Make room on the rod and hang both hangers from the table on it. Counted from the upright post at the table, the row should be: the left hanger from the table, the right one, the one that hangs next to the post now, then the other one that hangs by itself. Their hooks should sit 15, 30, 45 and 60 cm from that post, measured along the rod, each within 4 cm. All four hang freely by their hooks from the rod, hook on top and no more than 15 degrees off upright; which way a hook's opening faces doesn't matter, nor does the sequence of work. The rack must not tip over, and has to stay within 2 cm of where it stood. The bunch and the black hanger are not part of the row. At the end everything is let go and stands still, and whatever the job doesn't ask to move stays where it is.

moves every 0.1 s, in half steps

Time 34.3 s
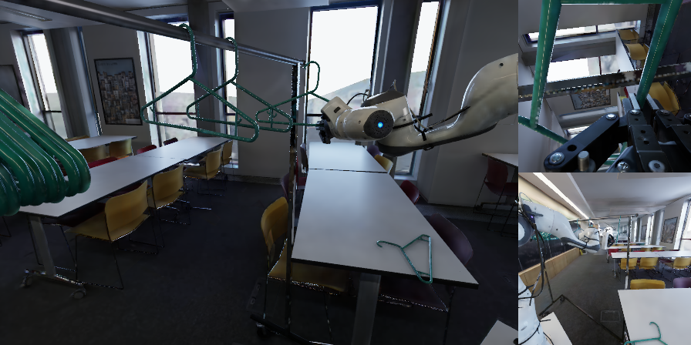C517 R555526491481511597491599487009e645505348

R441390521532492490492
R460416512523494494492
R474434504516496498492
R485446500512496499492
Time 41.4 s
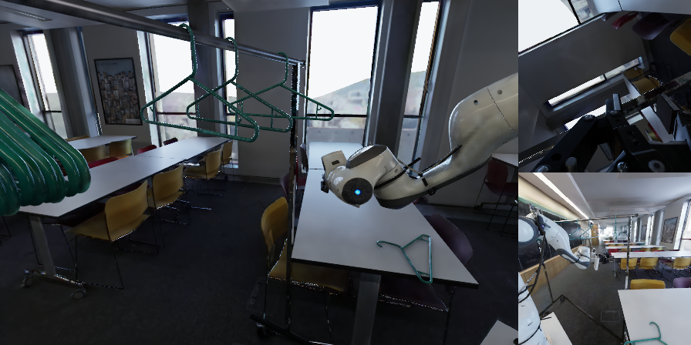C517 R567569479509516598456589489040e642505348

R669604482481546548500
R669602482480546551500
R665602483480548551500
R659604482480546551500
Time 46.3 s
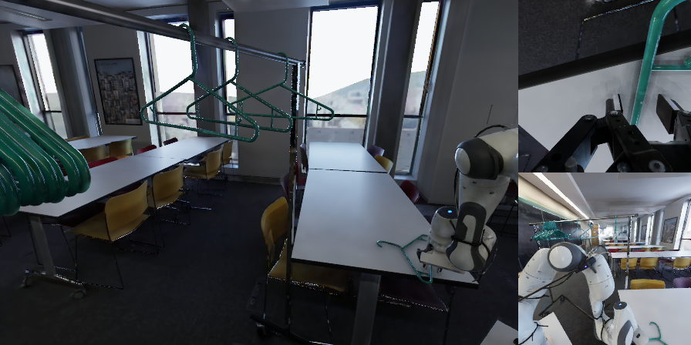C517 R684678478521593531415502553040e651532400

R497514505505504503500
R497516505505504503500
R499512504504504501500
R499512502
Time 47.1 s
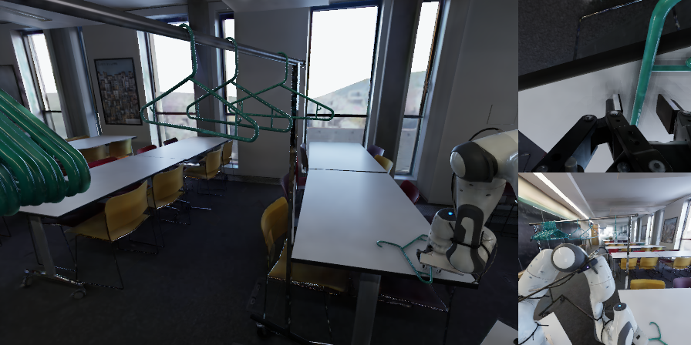C517 R684679479521592532415501553040e649534402

R498510499
R498510499
R497510497
R497510497
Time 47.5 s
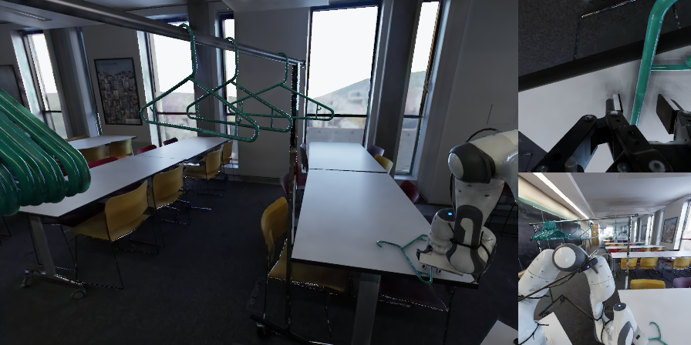C517 R684679479522592533416500554040e648535402

R497510497
R497510497
R497510497
R497510497
R497510497498500500460
R497510497498500500460
R497510495498500500463
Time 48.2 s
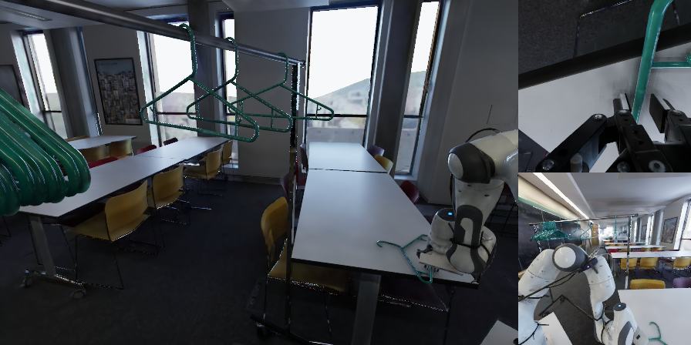C517 R684679479522592533416500554022e648535402

R494506491498500500474e502500500
R495500489498500500484e503494495
R497500488498500500492
R497500488498498500492
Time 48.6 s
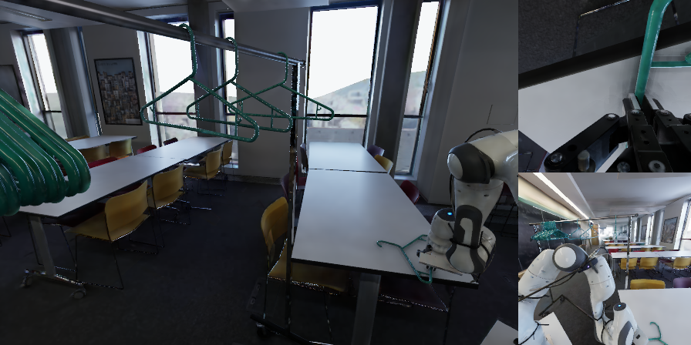C517 R684679480522592533416500555008e648535402

R497500488498498500492
R497500488
R497500488
R497500488
R497500488
R498474490
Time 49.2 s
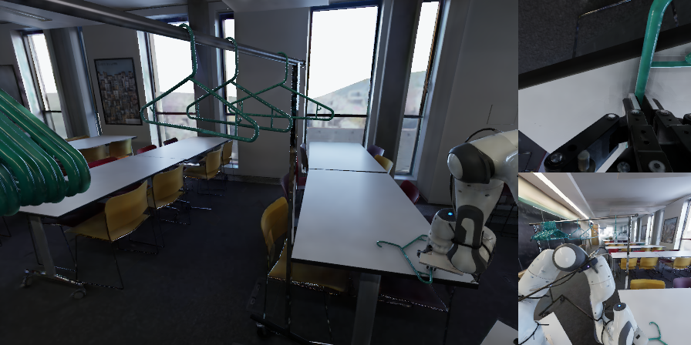C517 R684679479521592533416500554008e648534401

R498448490
R493406481
R488364476
R484340471
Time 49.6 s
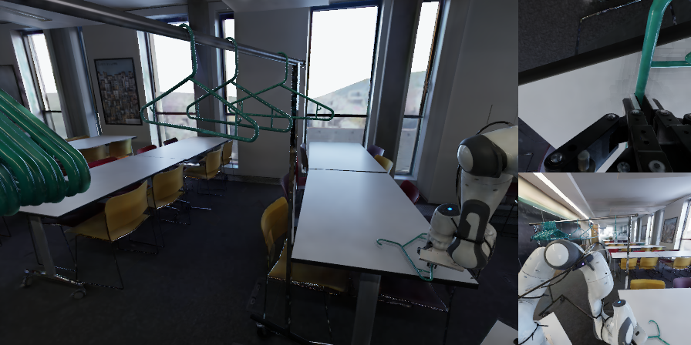C517 R683675478522592532416501554008e651530398

R485332467
R489354464
R491380463
R494418468
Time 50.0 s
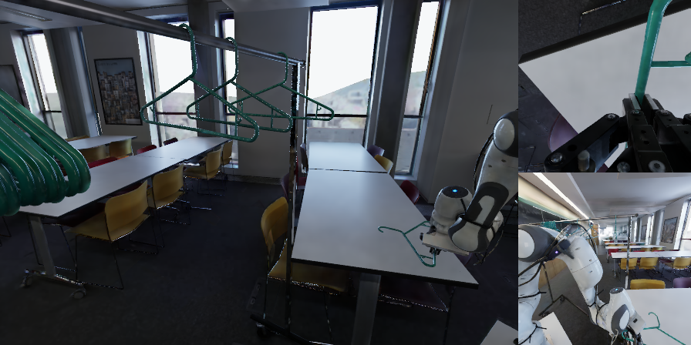C517 R680655475522592533416500555008e656516382

R496448476
R500466484
R504474491
R505474495
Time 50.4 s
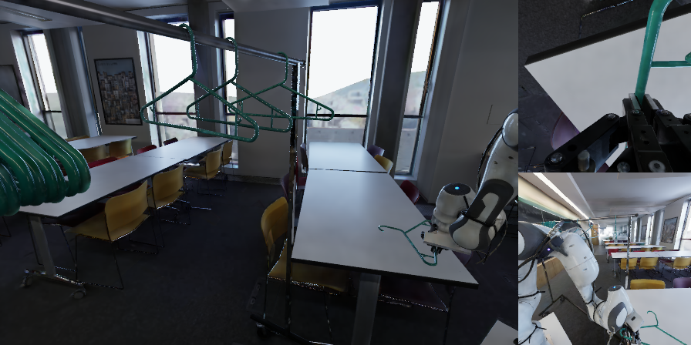C517 R680653473521592532416500554008e657514378

R505472497
R505474497
R503478495
R501488496
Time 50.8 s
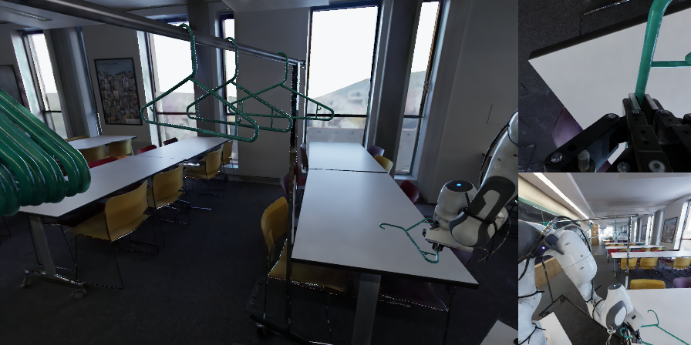C517 R680650473521592533416500554008e657513375

R500496498
hold
R499504502
R499504502
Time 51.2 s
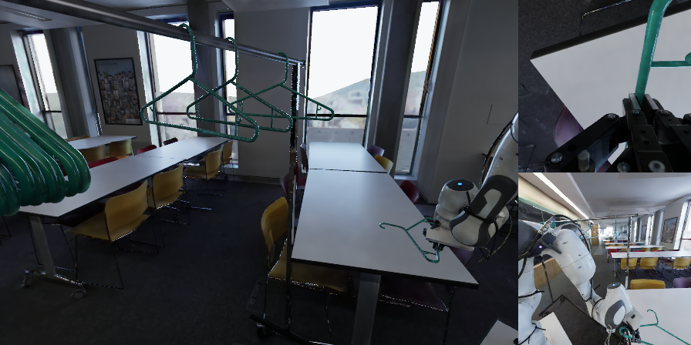C517 R680650472521592533416500554008e657512374

R501504504
R501504504
R501504504
R501504504
R501504504
R501504504
R476488496499498504492
R452472490499496511492
R415446476496492516492
R391422460493490520492
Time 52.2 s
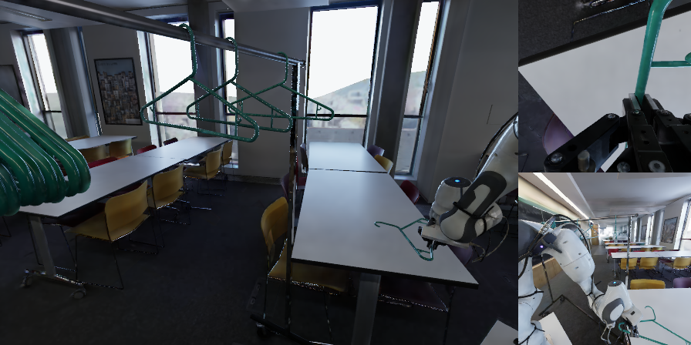C517 R672648473515594531415496553008e656511371

R375402447491488521492
R369392439488486519492
R370392434486486518492
R370394434486486518492
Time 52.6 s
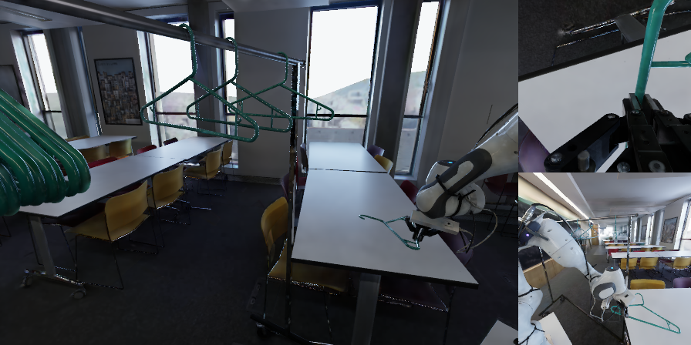C517 R654636468504597526413490549008e652506358

R369396439486488518492
R368400443486490518492
R369400449487490520492
R369400455485490522492
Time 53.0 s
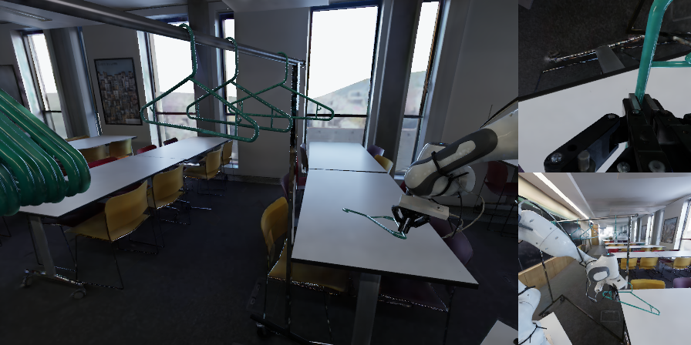C517 R630621458491598516412485545009e651504343

R370400459486492524492
R370400461486492524492
R369402463488492526492
R367402464490494527492
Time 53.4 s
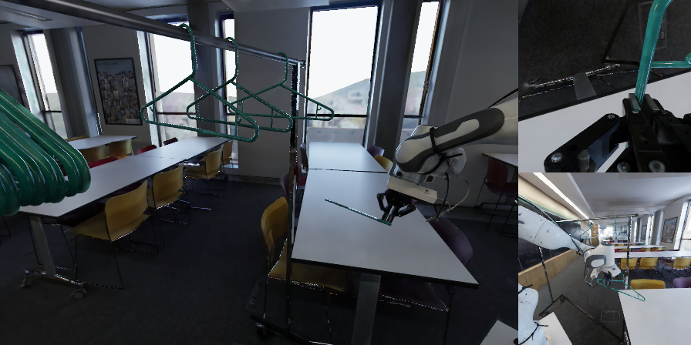C517 R609607452477597508412476542009e651504336

R367402464491494529492
R369404463491496531492
R369402463494496534492
R369404465495496536492
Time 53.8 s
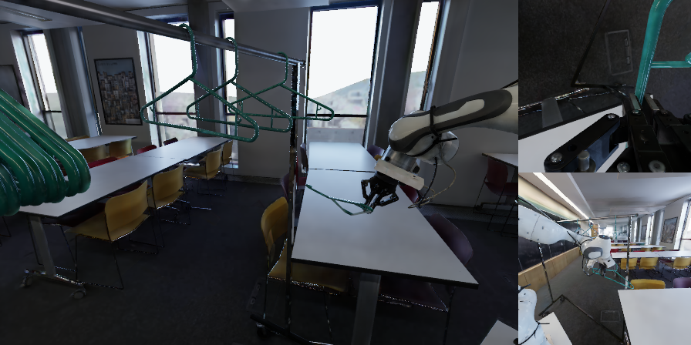C517 R590595446463593504415464539009e652504333

R371404463497496536492
R371404463499494537492
R371402465500494539492
R371402465502492541492
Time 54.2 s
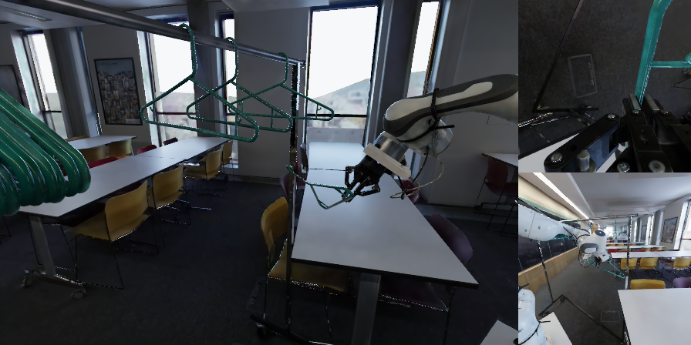C517 R566579439442582500424446536009e654504331

R374402468505492542492
R375402472505494544492
R380396475506494546492
R383390478504492548492
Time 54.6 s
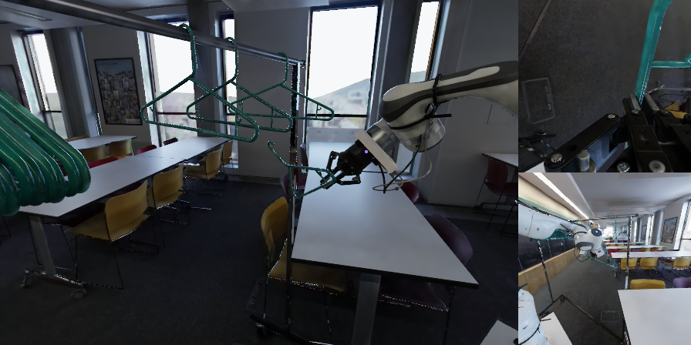C517 R545564431425566497437429531009e655504331

R395380484503490553492
R404372489500486556492
R421370499498486556492
R435372504493482555492
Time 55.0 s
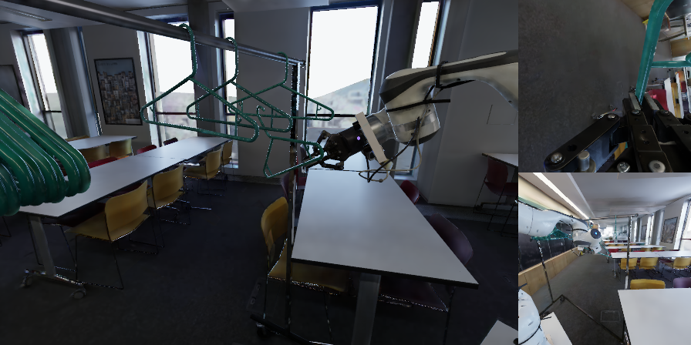C517 R531544426409540491459413527009e656504333

R455384511492482550492
R469398516492484543492
R482422519492488533492
R488440518494490526492
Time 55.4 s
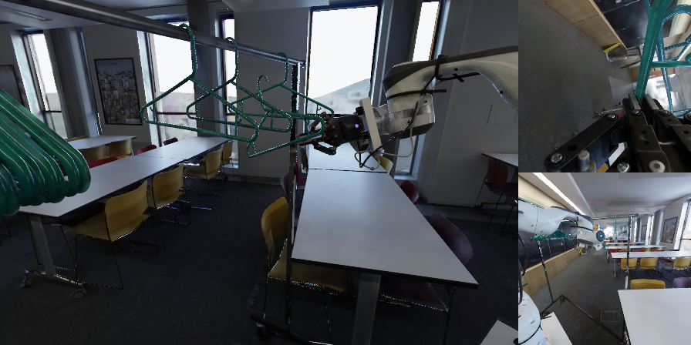C517 R526529426403518482477407527009e655504337

R491466515496494516492
R493484514496496507492
R495496512
R495500512
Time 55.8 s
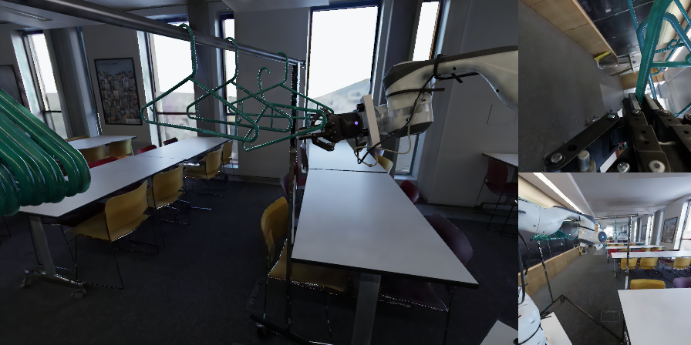C517 R526526426403514480481406527009e654504339

R495500512
R497500513
R497500511
R498502509
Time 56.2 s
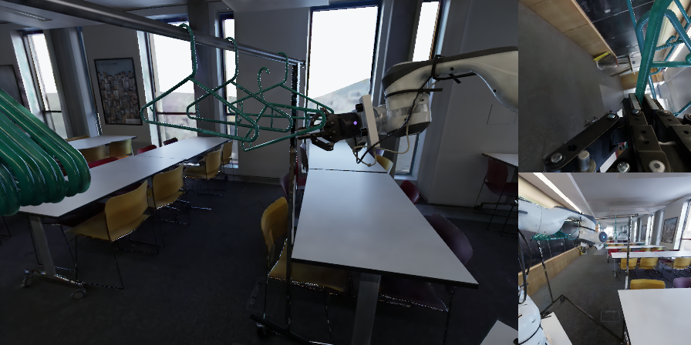C517 R526526427403513479481406528009e654504340

R499500504
hold
hold
hold
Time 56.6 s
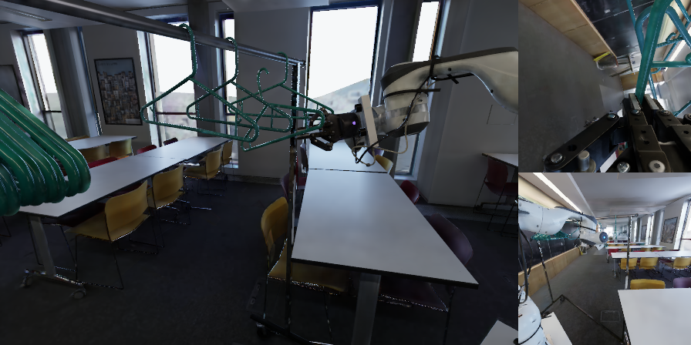C517 R525526428403513479481406528009e653504341

hold
hold
hold
hold
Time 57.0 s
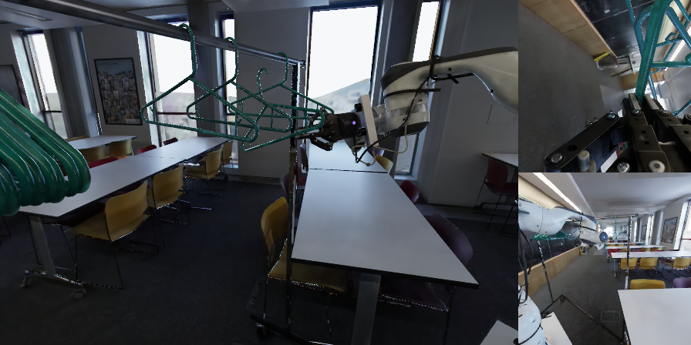C517 R525526428403513479481406529009e653504341

R487496520
R470490543
R449482575
R430476598
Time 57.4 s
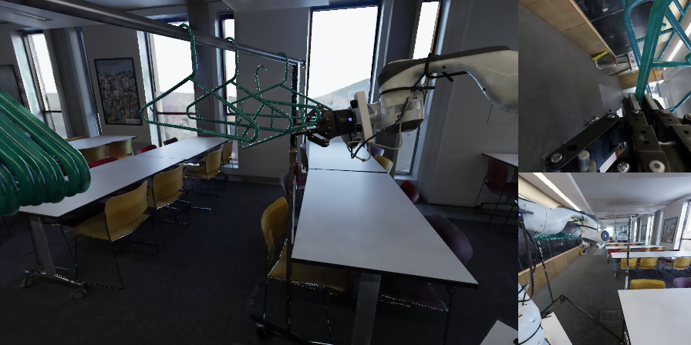C517 R522523433403512480482406529009e650504345

R425460604501500498492
R425444602
R442422579504500499492
R457406558
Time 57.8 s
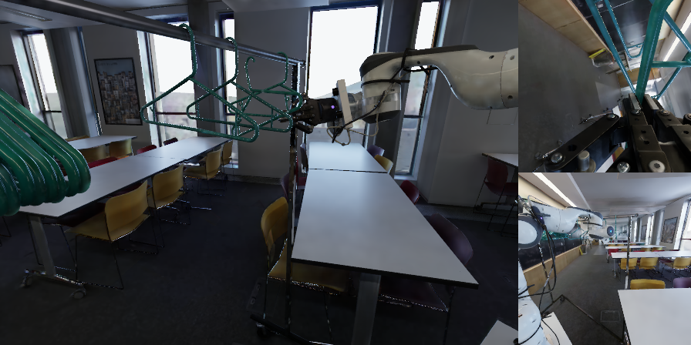C517 R513514445403511481483406529009e641507355

R480422528516498506492
R499444502526498512492
R510496489535500518492
R516536481541500523492
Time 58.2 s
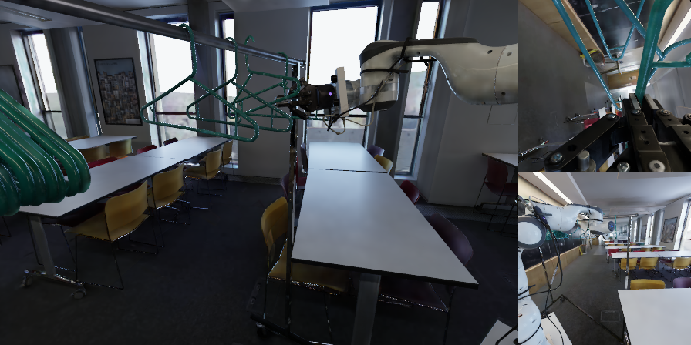C517 R512505447402508481489402518008e639507357

R513564484534500520492
R512580489524500514492
R510574489517502510492
R508562492512502507492
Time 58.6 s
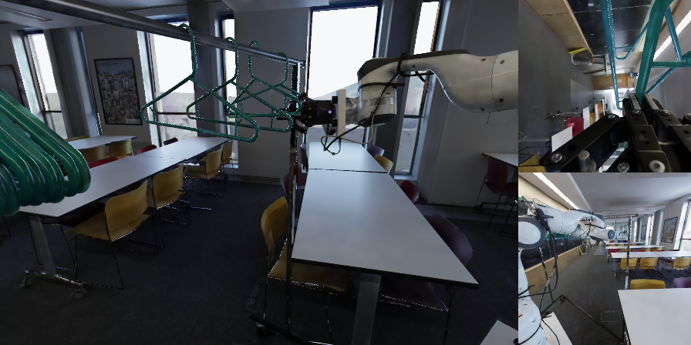C517 R512514446402503481495400508008e640507357

R508538492510502506492
R508524492507502504492
R508514492
R508508492
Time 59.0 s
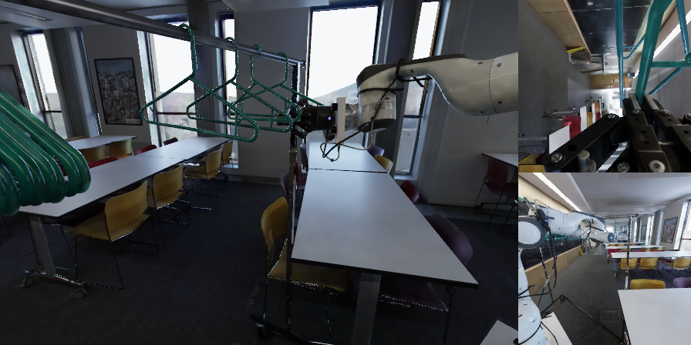C517 R512518446402502482497400506008e640507357

R508508492
R508508492
R508506492
R507502494
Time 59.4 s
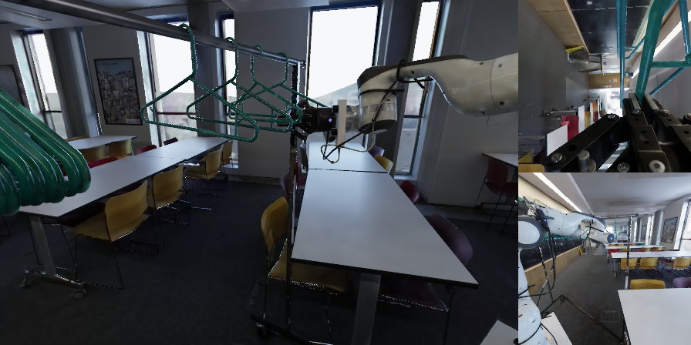C517 R513518446402501482498400505008e640507356

R505500495
hold
hold
R499504502
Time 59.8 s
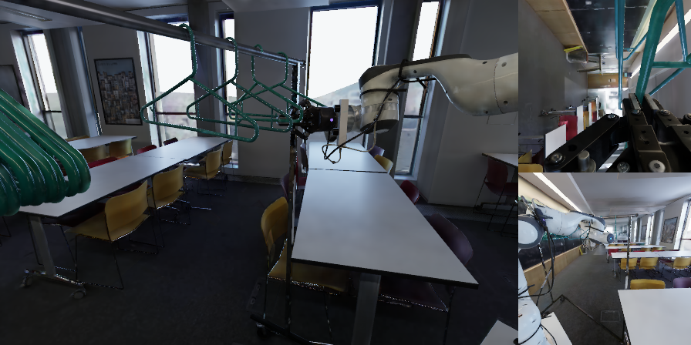C517 R513518445402501482498400505008e641507355

R499506502
R499506502
R499504502
R499504502
R499504502
R498504500
R498504500500500498531
R498504500500498498531
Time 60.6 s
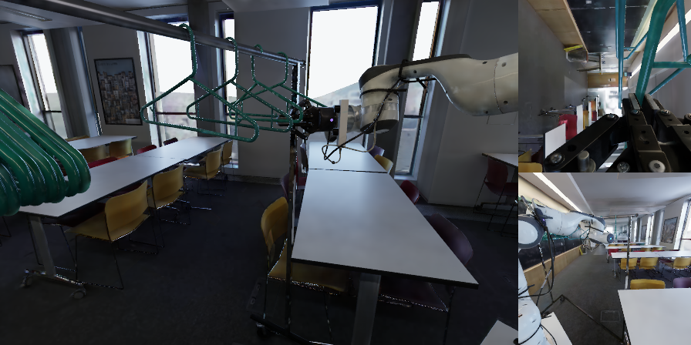C517 R513518445402501482498400504014e641507355

R498504500498498499531
R498500500500500498520
R499496502500500498510
R499496502
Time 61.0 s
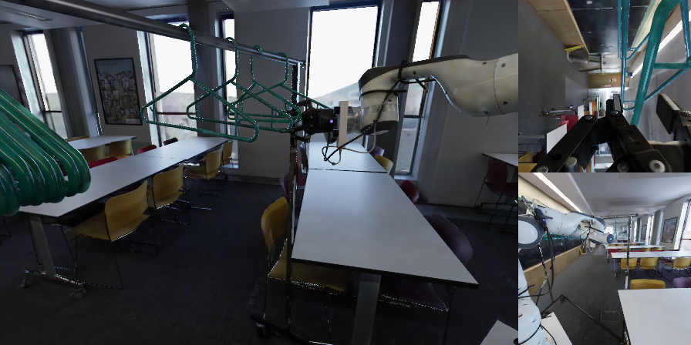C517 R513519445402501482498400504040e641507355

R499496502
R499494502
R499494504
R499494504
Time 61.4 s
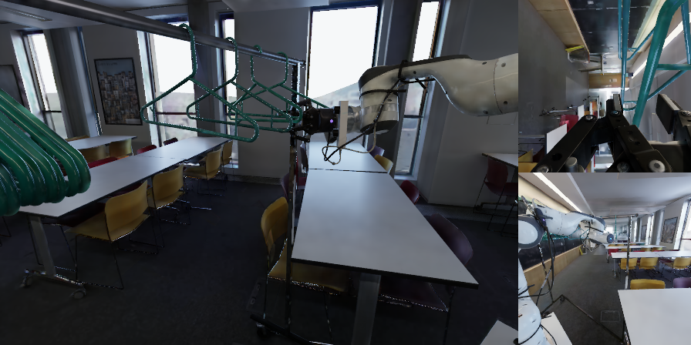C517 R513519445402502482497400504040e641507355

R499496504
hold
hold
R523500500
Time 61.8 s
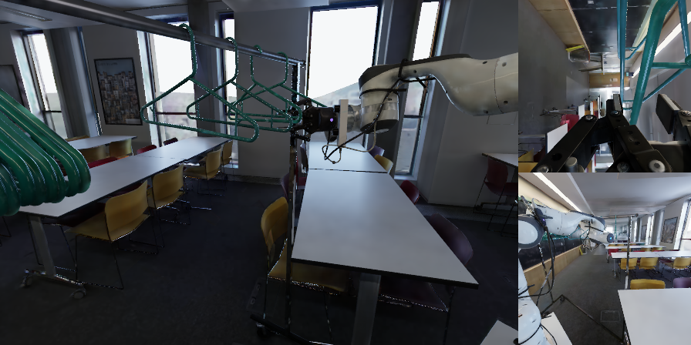C517 R513518445402502483497400504040e641507355

R548500500
R578510497500500502506
R604518488501498504506
R599558477501496504525
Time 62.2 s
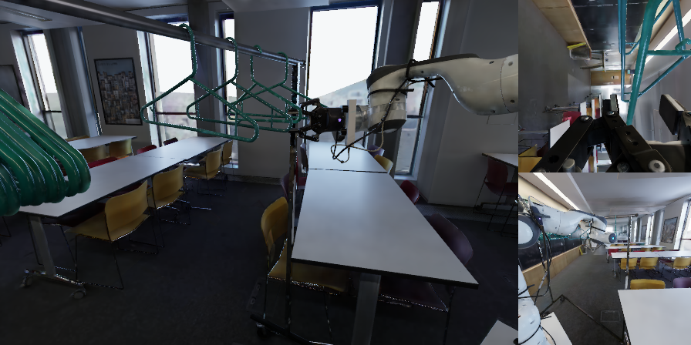C517 R520519448401503484496400505046e643506354

R584592466503496503520
R558608460503496503532
R540608461503496505523
R528584464504498507520
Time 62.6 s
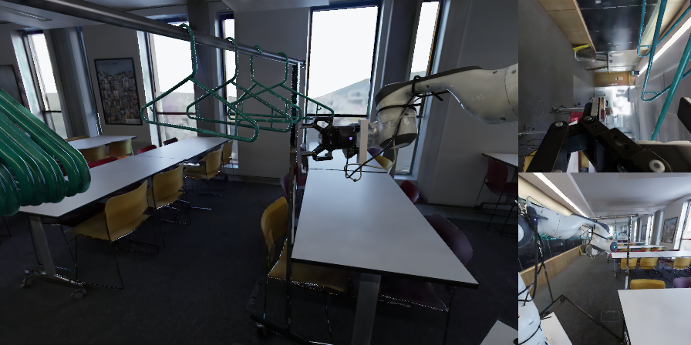C517 R530535446402505483494400505079e647505352

R526558471504498507511
R521528478504500509507
R518506483504500509500
R515492486503500512500
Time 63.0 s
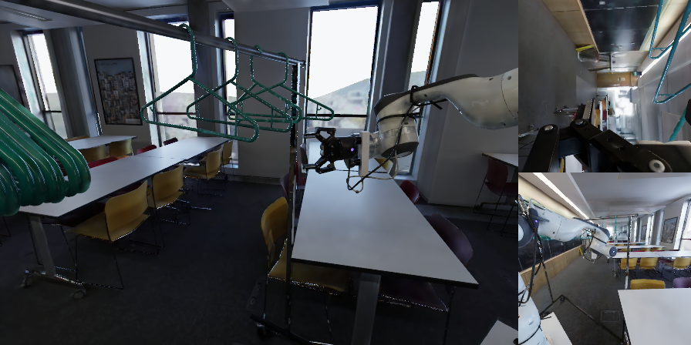C517 R531542444402506483493400505088e647505352

R515488486503500512500
R513488486503500512500
R513490486502500510500
R512494489502500508500
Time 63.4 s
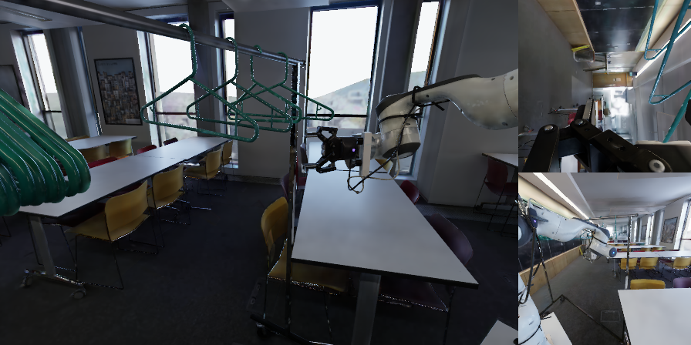C517 R532541443402503483496400504088e647505351

R508496492
R503498495
hold
R496500499
